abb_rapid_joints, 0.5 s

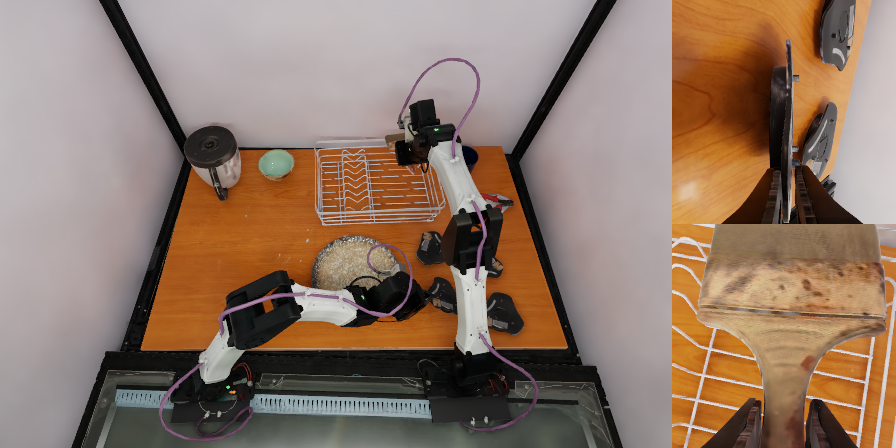R joints 8 134 137 -59 -1 0, 575 -209 179, 55 11 -83, 17 -98 -1, 18. L joints -71 122 73 17 0 -90, 190 -235 64, 28 -80 -54, 19 -50 84, 6. Camera -155 -12 967, 54 1 -84, -1 -100 -2
T_ROB_R: MoveAbsJ [7.8,134.1,137.0,-58.6,-0.9,-0.3], vmax, fine, tool0;
T_ROB_R: g_MoveTo 18.2;
T_ROB_L: MoveAbsJ [-71.2,122.1,73.1,16.8,-0.3,-90.5], vmax, fine, tool0;
T_ROB_L: g_MoveTo 5.7;

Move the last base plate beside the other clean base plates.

T_ROB_R: g_MoveTo 0.0;
T_ROB_L: MoveAbsJ [-71.2,126.3,80.8,-2.4,0.1,-90.2], vmax, fine, tool0;
T_ROB_L: g_MoveTo 17.7;
